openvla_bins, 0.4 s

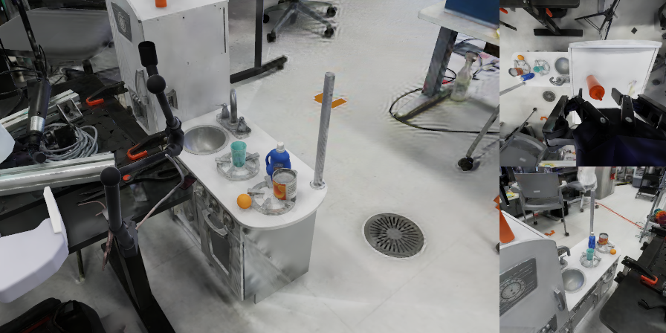R -267 -550 1286, 1 77 64, -60 -51 62, 70. Camera 865, 0 -77 -64

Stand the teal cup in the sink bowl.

128 128 128 128 128 128 206
